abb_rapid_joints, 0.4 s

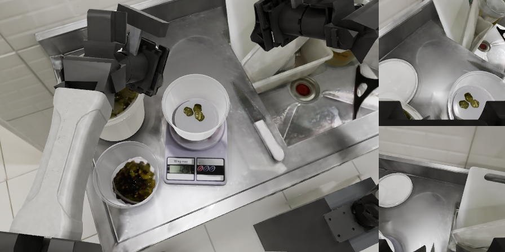R joints 14 92 84 -28 -1 -1, 440 -222 220, 78 21 -59, 25 -97 0, 46. L joints -28 119 118 -47 19 16, 435 44 191, 39 -59 -71, -79 -60 6, 35. Camera 84 99 764, 35 -14 -92, -38 -93 0
T_ROB_R: MoveAbsJ [13.6,92.4,84.4,-28.3,-1.1,-0.5], vmax, fine, tool0;
T_ROB_R: g_MoveTo 45.6;
T_ROB_L: MoveAbsJ [-28.4,118.8,117.6,-47.4,19.2,15.6], vmax, fine, tool0;
T_ROB_L: g_MoveTo 35.4;

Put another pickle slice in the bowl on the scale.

T_ROB_R: g_MoveTo 45.3;
T_ROB_L: MoveAbsJ [-20.9,116.7,117.5,-47.4,27.0,23.7], vmax, fine, tool0;
T_ROB_L: g_MoveTo 35.7;
